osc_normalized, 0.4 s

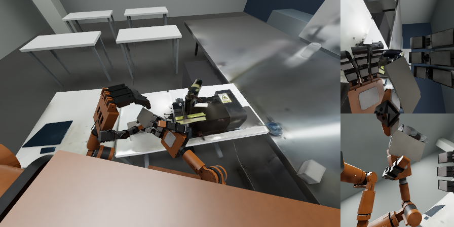R 331 144 299, -38 49 79, 13 -81 57, 114, tips -129 -32 146, -225 -161 110, -202 -193 107, -174 -219 95. L 347 201 328, 36 -60 -71, 91 8 40, 54, tips -133 55 133, -157 128 128, -121 144 128, -96 169 117. Base. Head 11 51. Camera 84 11 739, 59 13 -80, 19 -98 -2

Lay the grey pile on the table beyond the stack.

[0.006, -0.007, -0.005, 0.000, 0.000, 0.000, -0.99, 0.000, 0.000, 0.000, 0.000, 0.000, 0.000, 0.000, 0.000, 0.000, 0.000, 0.000, 0.000, 0.005, 0.036, -0.004, 0.017, 0.000, -0.004, 0.13, 0.000, 0.000, 0.000, 0.000, 0.000, 0.000, 0.000, 0.000, 0.000, 0.000, 0.000, 0.000, 0.000, 0.000, 0.000, 0.000, 0.000]
